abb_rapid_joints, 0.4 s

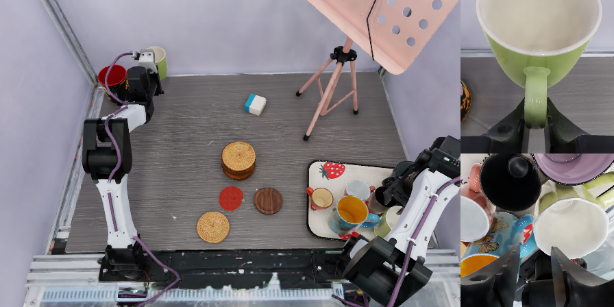R joints -40 60 59 -75 2 10, 126 -408 153, 16 -19 -97, -76 -65 0, 33. L joints -1 127 87 24 -1 0, 628 294 113, 96 -1 -28, -1 -100 1, 14. Camera -172 10 951, 50 2 -86, -1 -100 -2
T_ROB_R: MoveAbsJ [-40.0,60.3,59.4,-74.8,2.0,10.1], vmax, fine, tool0;
T_ROB_R: g_MoveTo 33.3;
T_ROB_L: MoveAbsJ [-1.2,126.6,86.5,23.9,-0.6,-0.1], vmax, fine, tool0;
T_ROB_L: g_MoveTo 13.8;

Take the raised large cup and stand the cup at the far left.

T_ROB_R: MoveAbsJ [-39.8,58.7,50.1,-65.1,2.3,10.2], vmax, fine, tool0;
T_ROB_R: g_MoveTo 33.6;
T_ROB_L: MoveAbsJ [-1.2,133.3,81.6,36.3,-0.7,0.3], vmax, fine, tool0;
T_ROB_L: g_MoveTo 0.0;
